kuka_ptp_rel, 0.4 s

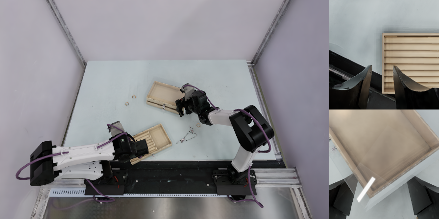R joints 29 100 45 23 -5 -3, 379 -79 56, 69 48 -53, 57 -82 0, 81. L joints -70 61 37 -71 -41 -99, 123 219 84, 60 29 -74, 45 -89 1, 34. Camera -181 14 952, 51 1 -86, 0 -100 -1

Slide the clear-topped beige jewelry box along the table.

R: PTP_REL {A1 10.26, A2 -12.76, A3 -7.15, A4 -14.77, A5 14.05, A6 11.04}
R: GRIP(78.8)
L: GRIP(33.9)
